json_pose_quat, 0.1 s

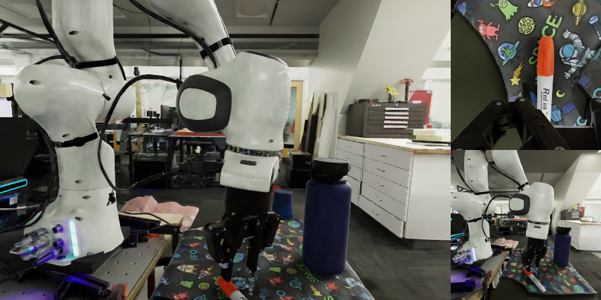R 342 -131 66, -8 8 -99, 80 61 -2, 50. Camera 343 -540 318, -7 99 -12, 100 7 2
{"arm": {"position": [0.342, -0.131, 0.066], "rotation": [0.056, -0.444, -0.894, -0.019], "gripper": 0.050}}

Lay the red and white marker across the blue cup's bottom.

{"arm": {"position": [0.344, -0.136, 0.066], "rotation": [0.052, -0.445, -0.894, -0.025]}}
